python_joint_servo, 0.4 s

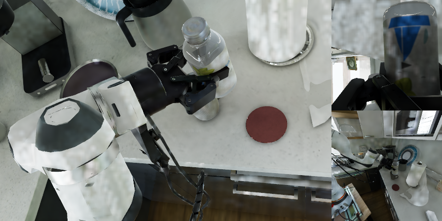R joints 2 -9 -20 -133 -93 128 118, 516 -337 231, 26 -89 -37, 96 27 1, 62. Camera 168 -322 701, 53 17 -83, -28 -89 -35
arm.servo_j([0.032, -0.162, -0.352, -2.323, -1.615, 2.233, 2.066])
arm.gripper.move(0.062)

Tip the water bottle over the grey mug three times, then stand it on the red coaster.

arm.servo_j([0.016, -0.085, -0.366, -2.340, -1.648, 2.237, 2.169])
arm.gripper.move(0.021)
